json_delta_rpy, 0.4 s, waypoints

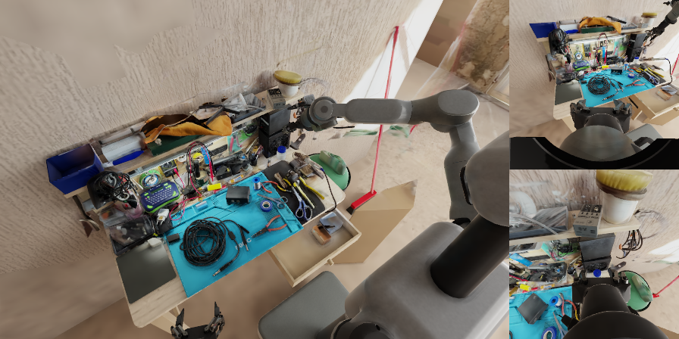R 712 -187 239, 61 -9 -78, -14 -99 0, 66. L 296 455 200, 74 -30 -60, -37 -93 0, 89. Camera 79 406 1005, 53 -34 -77, -55 -84 0

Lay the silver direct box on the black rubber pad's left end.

{"right": {"position": {"x": 6.5, "y": 25.2, "z": 145.7}, "rotation": {"roll": -0.5, "pitch": -4.5, "yaw": -9.8}, "grip": 0.75}}
